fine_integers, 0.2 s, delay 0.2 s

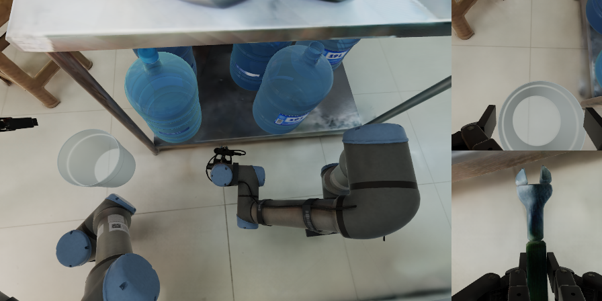R 282 -44 103, 31 -6 -95, -24 -97 -1, 22. L 373 546 521, 48 -1 -88, 1 -100 1, 87. Camera 77 4 1089, 28 -7 -96, -10 -99 5
28241,-4412,10283,30533,-3671,4985,2218,37259,54598,52137,30358,141,7691,8731

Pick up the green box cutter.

28898,-3718,3500,31110,1720,5456,41,37258,54599,52138,30358,141,7691,8732
